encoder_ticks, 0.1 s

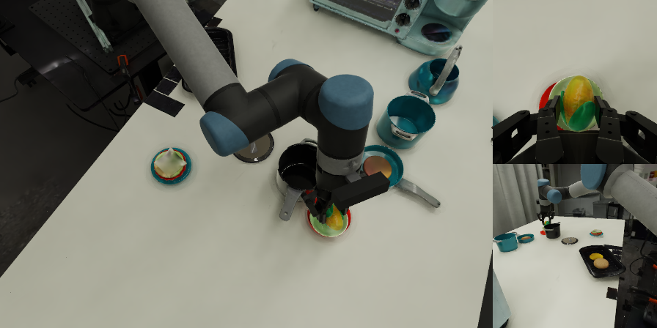R joints -195 -31 44 -120 -94 11, 913 -128 80, 27 -14 -95, -45 -90 0, 39. Camera 930 -405 730, -31 33 -89, 75 66 -1
-175,1696,2551,681,984,2168,39

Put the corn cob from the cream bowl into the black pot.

-177,1676,2487,802,997,2205,25
